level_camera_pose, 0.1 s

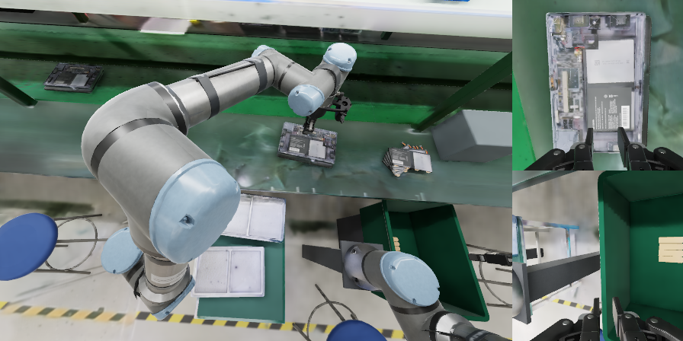R 760 666 -62, -46 89 4, 88 47 -8, 18. L 211 616 417, 0 100 0, -24 0 -97, 30. Camera 752, 1 93 35, 100 -1 0
R690666234454589504588547492018 L553654354500600500476500403030

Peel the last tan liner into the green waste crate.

R690666234454588504588547492017
